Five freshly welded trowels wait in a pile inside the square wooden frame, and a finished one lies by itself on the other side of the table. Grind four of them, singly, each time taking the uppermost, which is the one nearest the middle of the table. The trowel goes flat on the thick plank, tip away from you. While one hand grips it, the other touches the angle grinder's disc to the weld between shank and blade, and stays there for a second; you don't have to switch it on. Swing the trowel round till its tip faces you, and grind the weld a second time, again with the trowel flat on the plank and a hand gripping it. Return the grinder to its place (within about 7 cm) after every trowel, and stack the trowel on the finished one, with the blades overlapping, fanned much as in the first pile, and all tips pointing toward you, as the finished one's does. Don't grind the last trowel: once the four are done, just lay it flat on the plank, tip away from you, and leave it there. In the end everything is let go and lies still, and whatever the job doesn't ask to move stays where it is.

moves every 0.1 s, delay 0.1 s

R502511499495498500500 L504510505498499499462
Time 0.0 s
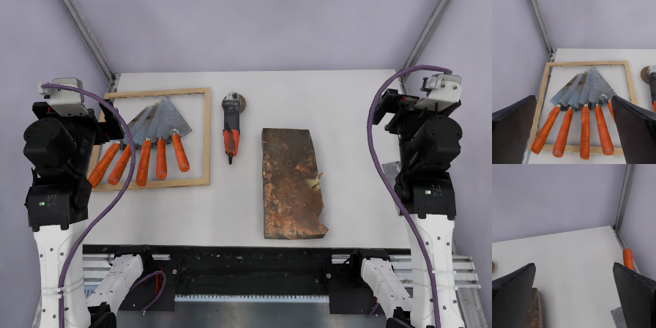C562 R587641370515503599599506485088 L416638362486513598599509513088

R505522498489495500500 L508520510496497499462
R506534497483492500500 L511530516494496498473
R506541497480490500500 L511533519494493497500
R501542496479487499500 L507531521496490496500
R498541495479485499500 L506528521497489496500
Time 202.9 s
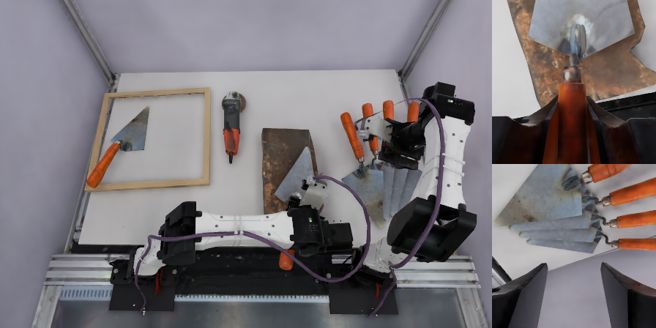C562 R602692360483596523524481595061 L530710322501574568595519477027

R493505483494494499500 L499504510499496499490
R492506483494496500500 L498505512499495500490
R492506484494497501500 L498506513499495500490
R491506484494498501500 L498507513499495500490
R492505486495499502500 L499506513499496500490
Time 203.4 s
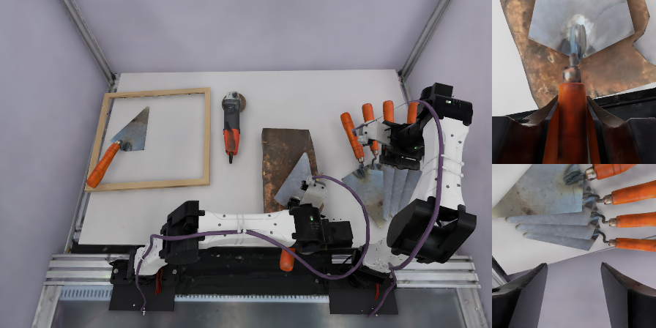C562 R602693359485597521517482597061 L530714321500578563595519477027

R494503490497499501500 L499503513500496499490
R497501495 L499500513501497499490
R499501498 L499498513503497500490
L498498512504497500490
L498497512504497500490
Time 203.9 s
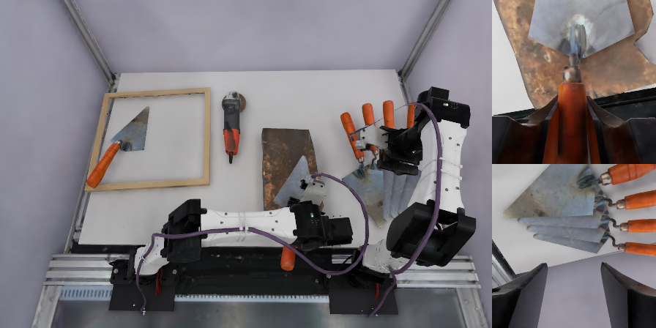C562 R601694355484597517516486598061 L530716321499580560596518477027

L498498512504497500490
L498498512503497500490
L498497511503498500490
L498497509503498500490
L499496506503499500490
L501496502
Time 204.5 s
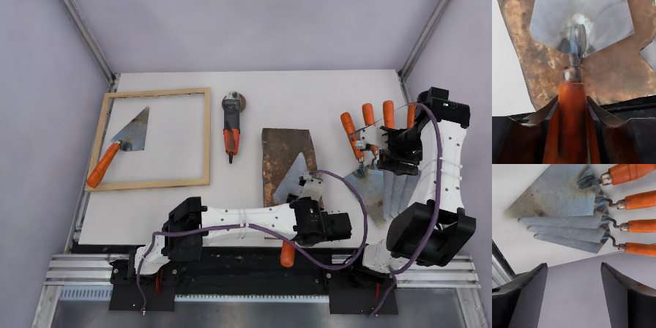C562 R601694355484597517516486598061 L530716324497580560596518480027

L501496500
L501496499
L501496498
L501497498
L501497499
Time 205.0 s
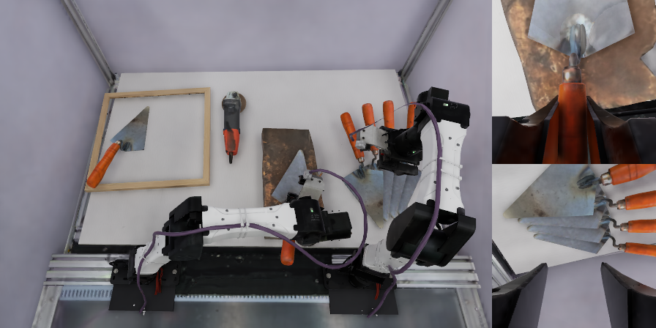C562 R601694355484597517516486598061 L530716325497579562596519481027

hold
hold
hold
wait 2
L500500499500500500520
L500500499500500500521
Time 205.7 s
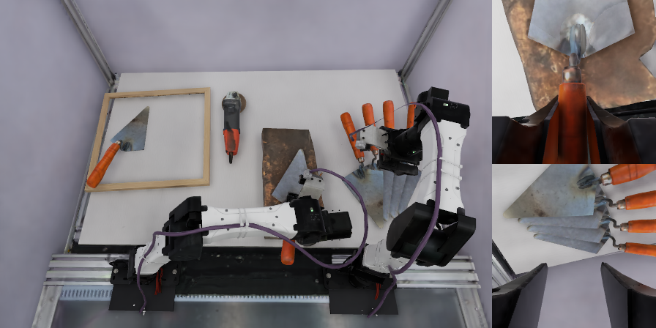C562 R601694355484597517516486598061 L530715325497578562596519481027

L500500499500500500519
L499503496
L499505494497500500500
L499505494497500500500
L499505495497501501500
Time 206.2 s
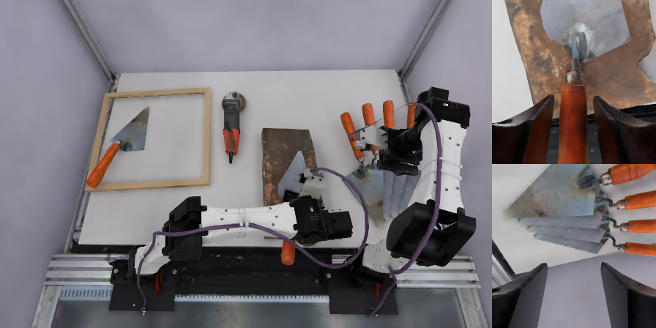C562 R601694355484597517516486598061 L530714326497577564597519482046

L497492496497501499540
L496480498498501498540
L495466501499500497530
L495452504500500494500
L491449515501500492500
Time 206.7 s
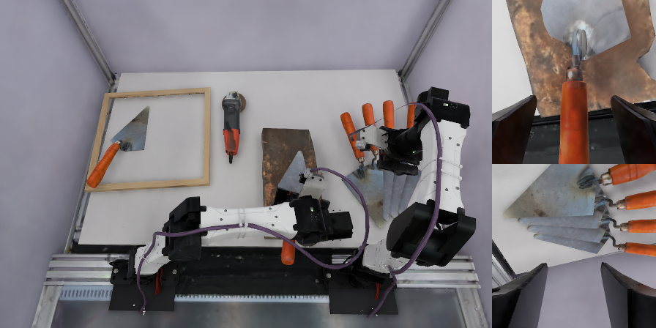C562 R601694355484597517516486598061 L530712326498577564597518481087

L483453525502499493500
L477467536502499495500
L473482545503498498500
R489500495499494500500 L474496548503498499500
R479501490499487499500 L479501547504499498500
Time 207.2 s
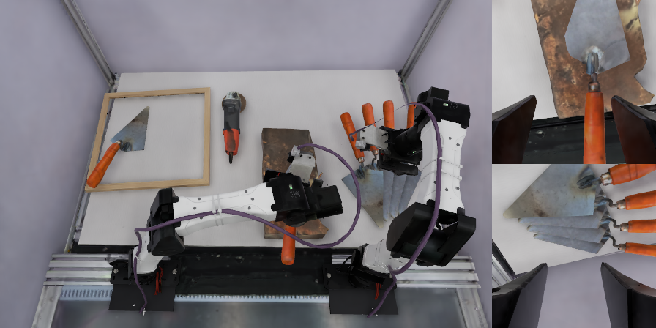C562 R601694355484597517516486598061 L524699334502576565598511485087

R467502485499480498500 L484500546504500497500
R462499482500475497500 L485496547505500495500
R462498480500474496500 L486493548505500494500
R464499479499474496500 L485494548505500494500
R465501479499475495500 L485494547505500495500
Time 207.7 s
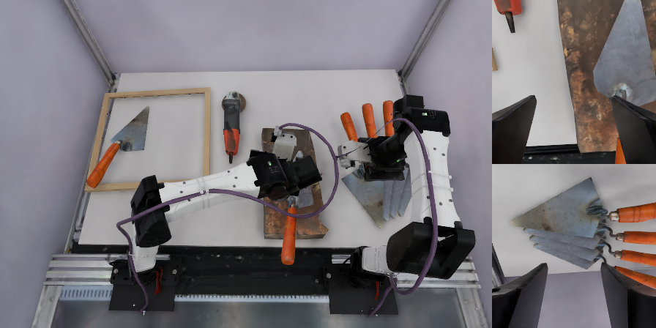C562 R587695351482598512490486598061 L515701351499574568599511489087

R466502479498475495500 L486496546505500495500
R466502478499475495500 L486496545505500495500
R467501478499475495500 L486496545505501495500
R468502478499475494500 L485495546505501494500
R468502479499476494500 L485494547505501494500
